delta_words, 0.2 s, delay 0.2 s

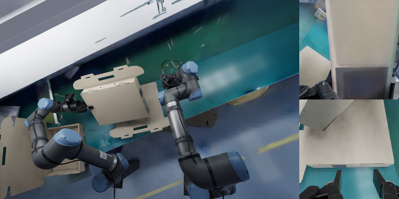R -99 1088 314, -54 84 -11, -20 0 98, 49. L -577 1063 231, 100 -1 7, 5 -64 -76, 69. Camera 1323, -17 96 22, 98 18 0

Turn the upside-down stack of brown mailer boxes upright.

R right 0 open 1 L left 4 up 20 near 4 tipaway 19 cw 1 tipleft 1 close 41
